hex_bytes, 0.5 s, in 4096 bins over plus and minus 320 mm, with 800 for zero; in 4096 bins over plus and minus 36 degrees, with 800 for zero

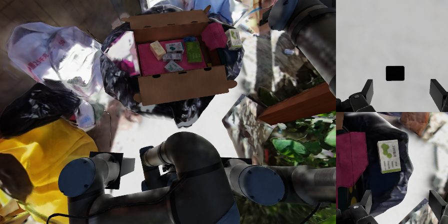R 410 517 522, -15 92 36, 99 12 9, 78. L 16 1014 -48, -1 97 26, 98 -3 18, 76. Camera 1201, -2 96 27, 100 2 0

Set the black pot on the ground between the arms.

done
